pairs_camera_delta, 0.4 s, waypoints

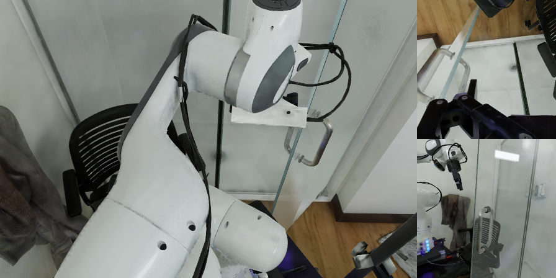R 130 -46 701, 10 44 89, -98 -9 16, 88. Camera 1043, 0 -68 -73

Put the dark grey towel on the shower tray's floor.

position x=-32 y=-10 z=-1 rotation rx=+0.1 ry=-3.4 rz=+0.8 grip=-1
